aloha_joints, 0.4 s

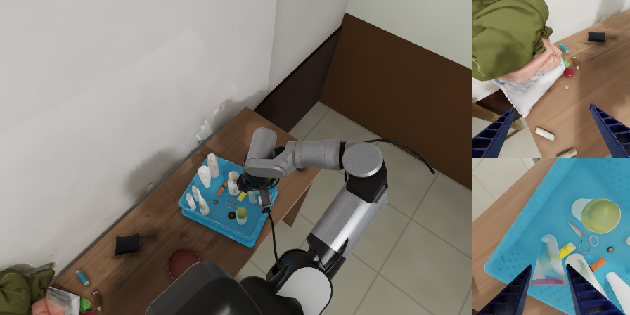R joints -117 -107 119 -119 81 -66 -28, 298 -391 93, 0 0 -100, 51 86 0, 51. L joints 65 51 68 -131 125 53 137, 245 402 204, 73 -35 -59, -43 -90 0, 103. Camera 25 -61 1063, 37 -34 -87, -70 -71 -2
[1.130, 0.894, 1.193, -2.280, 2.190, 0.920, 2.396, 1.00, -2.044, -1.870, 2.085, -2.075, 1.417, -1.150, -0.497, 0.49]

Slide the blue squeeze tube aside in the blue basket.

[1.130, 0.894, 1.193, -2.280, 2.190, 0.920, 2.396, 1.00, -1.786, -1.857, 1.858, -2.072, 1.445, -1.126, -0.486, 0.50]
